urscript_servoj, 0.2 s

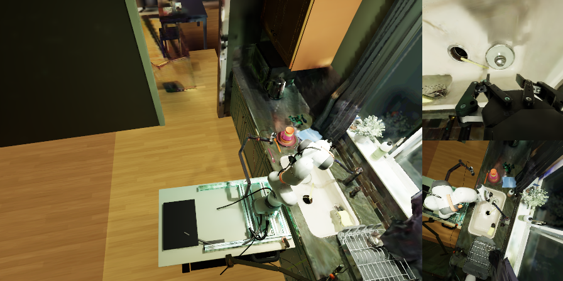R joints 18 19 19 -141 -87 156 125, 386 297 -37, 42 -6 -91, 13 99 -1, 74. Camera -558 -589 1702, 7 60 -80, 99 -12 0
servoj([0.3156, 0.3396, 0.3354, -2.4594, -1.5226, 2.7290, 2.1735])
rq_move(40)

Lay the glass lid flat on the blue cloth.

servoj([0.3423, 0.5822, 0.2702, -2.2905, -1.7845, 2.7183, 2.3616])
rq_move(39)
